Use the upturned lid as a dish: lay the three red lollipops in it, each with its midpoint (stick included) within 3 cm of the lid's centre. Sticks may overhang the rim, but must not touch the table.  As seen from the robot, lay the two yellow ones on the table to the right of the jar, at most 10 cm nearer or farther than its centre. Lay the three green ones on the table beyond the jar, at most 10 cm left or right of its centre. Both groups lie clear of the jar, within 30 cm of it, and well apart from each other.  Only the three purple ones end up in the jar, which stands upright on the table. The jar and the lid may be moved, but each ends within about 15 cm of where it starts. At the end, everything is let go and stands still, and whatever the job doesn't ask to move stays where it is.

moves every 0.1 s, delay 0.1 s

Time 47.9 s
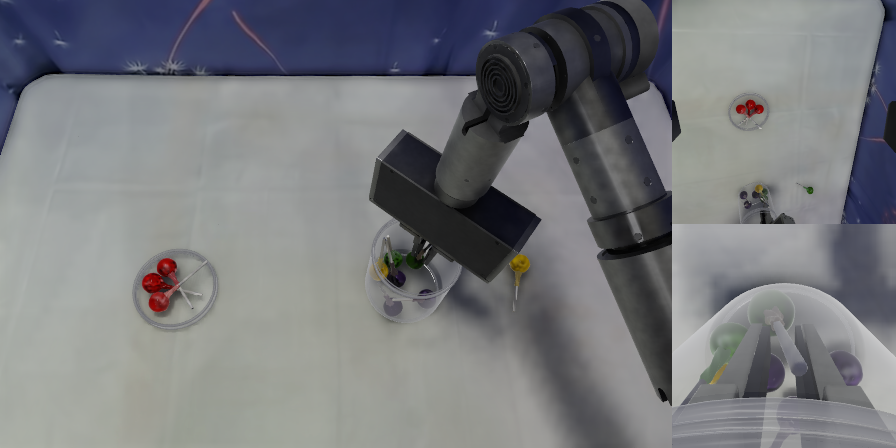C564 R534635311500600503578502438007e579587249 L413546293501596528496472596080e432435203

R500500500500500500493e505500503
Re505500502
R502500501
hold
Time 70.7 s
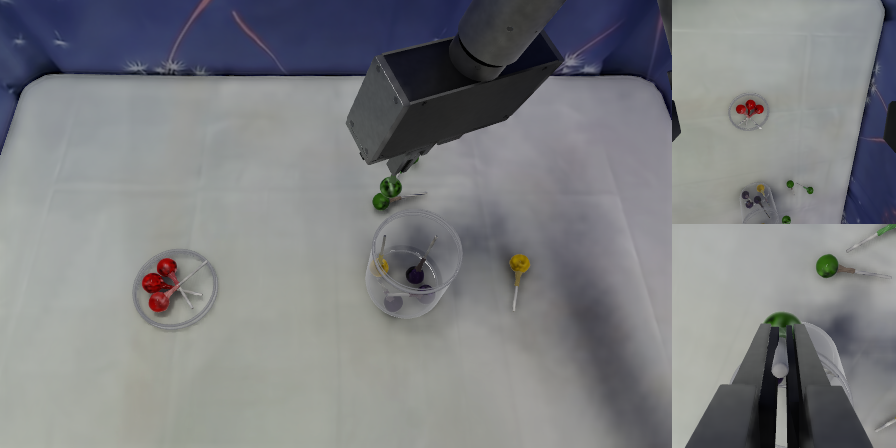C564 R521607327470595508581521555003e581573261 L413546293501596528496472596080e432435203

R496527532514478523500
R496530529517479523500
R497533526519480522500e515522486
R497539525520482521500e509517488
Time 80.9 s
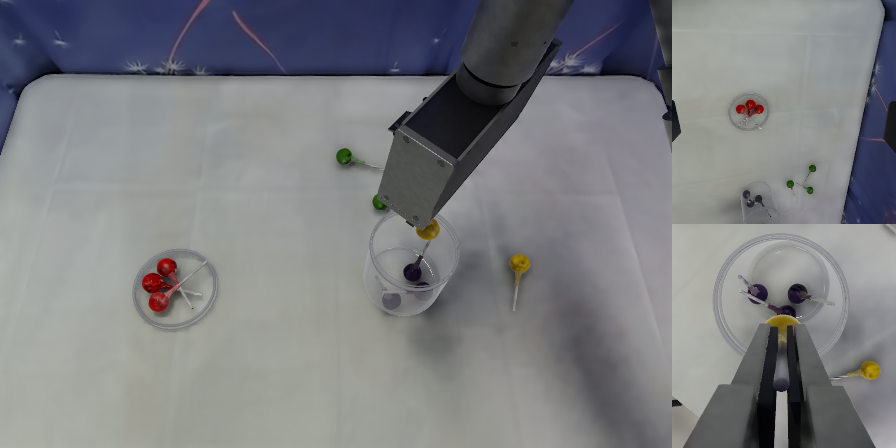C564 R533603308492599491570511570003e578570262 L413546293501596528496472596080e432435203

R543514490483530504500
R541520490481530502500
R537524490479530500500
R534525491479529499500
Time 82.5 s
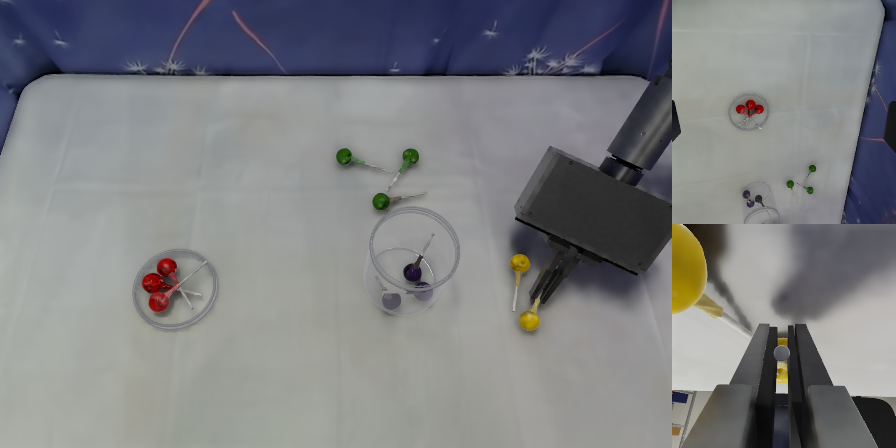C564 R570643301466574442590509458013e605569268 L413546293501596528496472596080e432435203

Re500494502
hold
R499498500
R500500500
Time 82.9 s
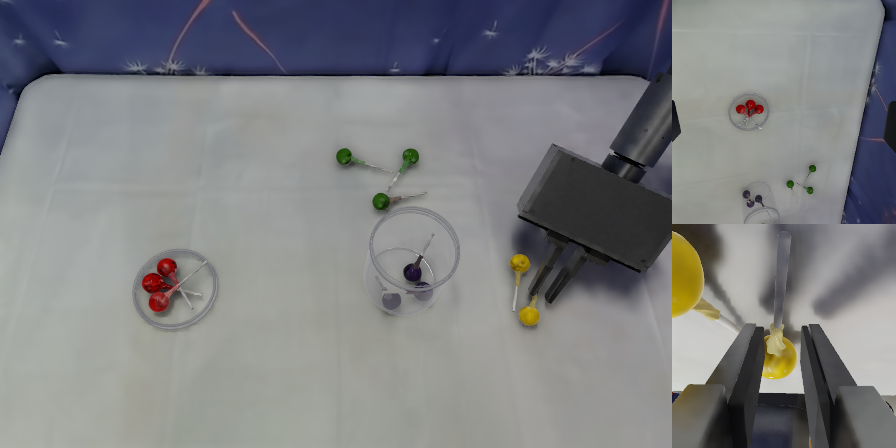C564 R571642301466574442590509458014e606567269 L413546293501596528496472596080e432435203

hold
hold
hold
hold
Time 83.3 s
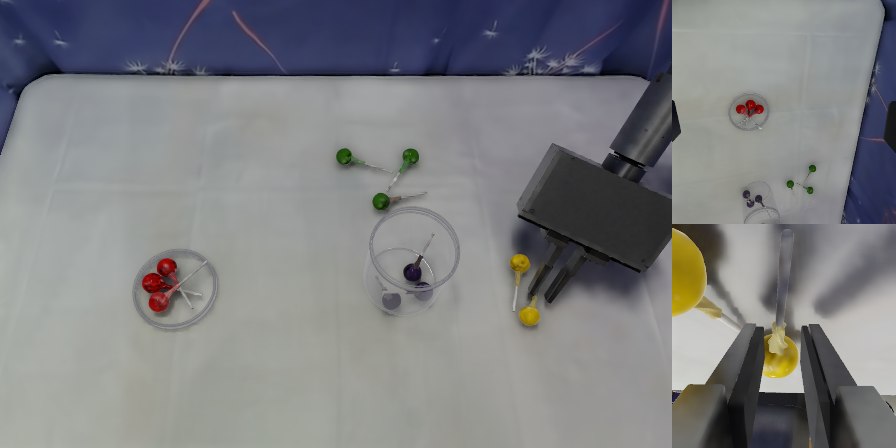C564 R571642301466574442590508458014e606567269 L413546293501596528496472596080e432435203

hold
R501488500
R502476501
R505465509508500495526
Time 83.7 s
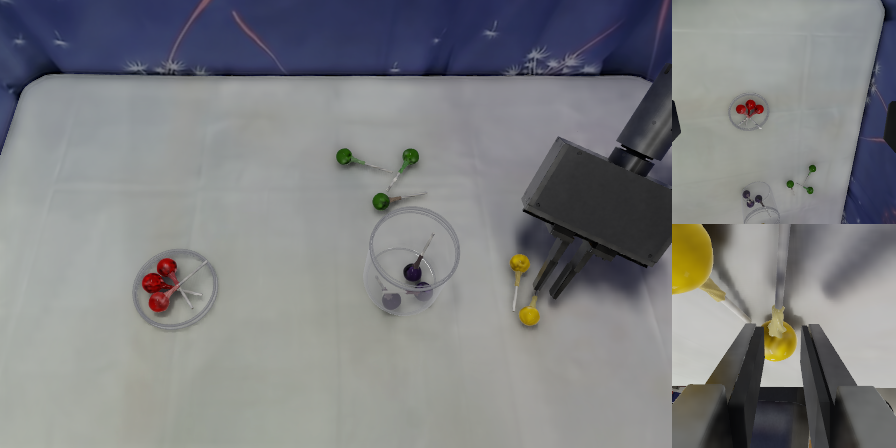C564 R571637302466574442590509458014e604569267 L413546293501596528496472596080e432435203

R509455515515500491526
R510455521518500489508
R514458527519500488500
R513467525514500491500
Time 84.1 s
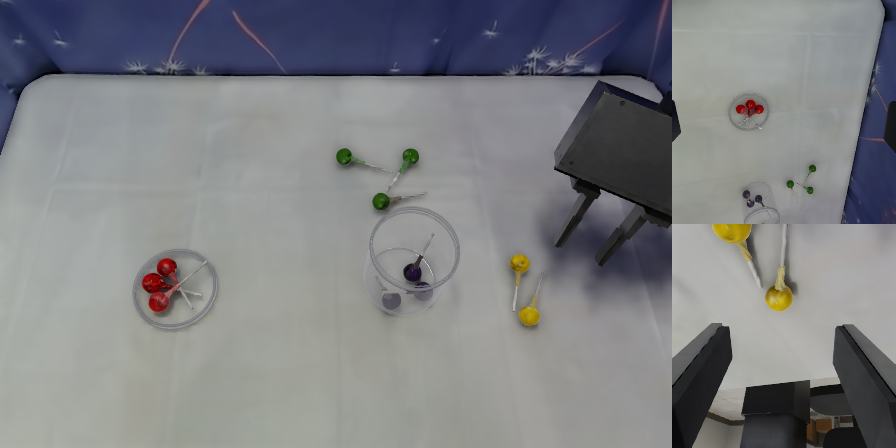C564 R576619310478590462591505460040e600574264 L413546293501596528496472596080e432435203

R510476520508500495500
R506487510504500498500e495492504
R502495503e494497501
R498499500
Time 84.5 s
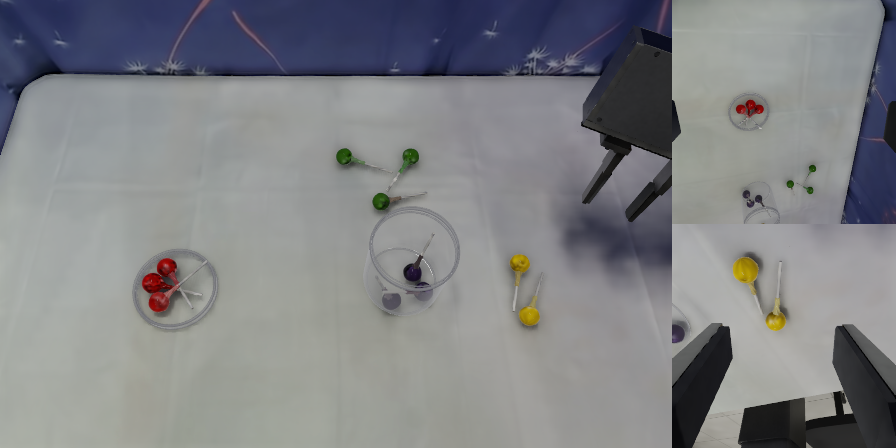C564 R579611315482594470592505460040e598571266 L413546293501596528496472596080e432435203

hold
hold
hold
hold
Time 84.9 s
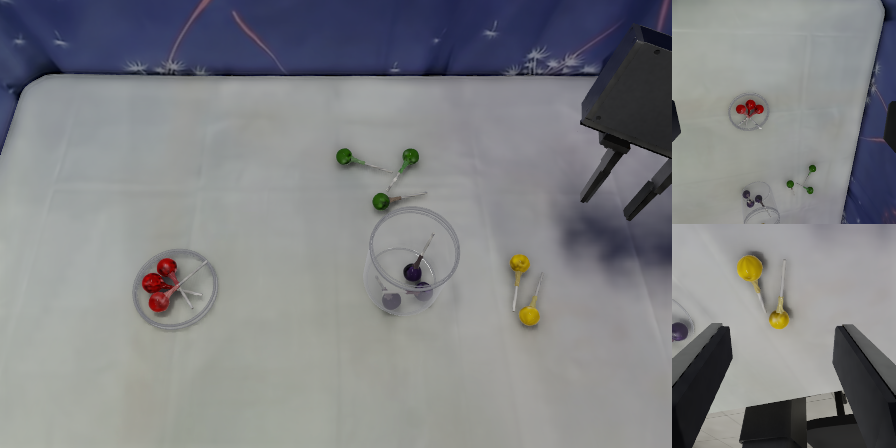C564 R579611315482594470592505460040e598571266 L413546293501596528496472596080e432435203

hold
hold
hold
hold
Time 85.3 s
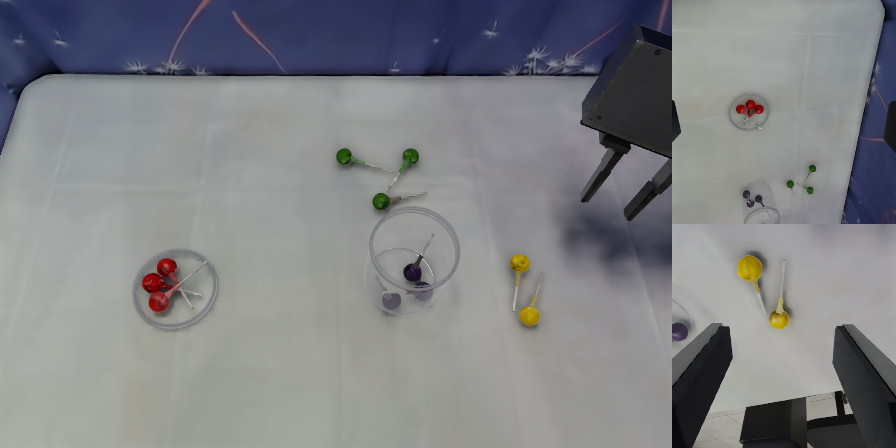C564 R579611315482594470592505460040e598571266 L413546293501596528496472596080e432435203

hold
hold
hold
hold
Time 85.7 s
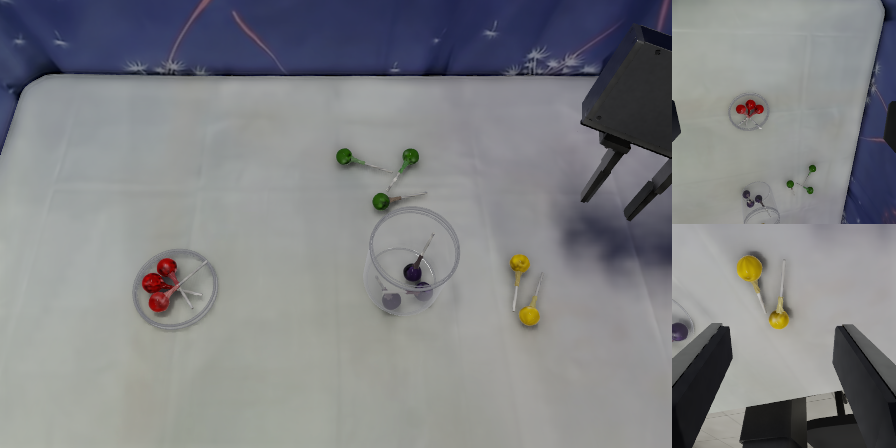C564 R579611315482594470592505460040e598571266 L413546293501596528496472596080e432435203

hold
hold
hold
hold
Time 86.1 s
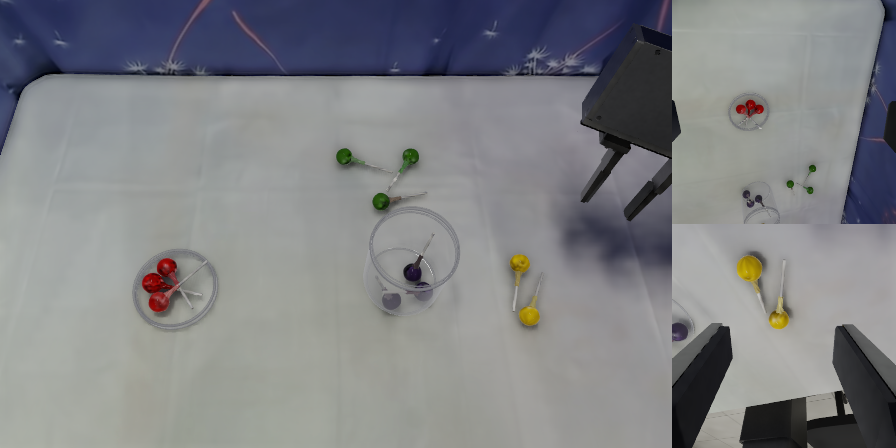C564 R579611315482594470592505460040e598571266 L413546293501596528496472596080e432435203

done
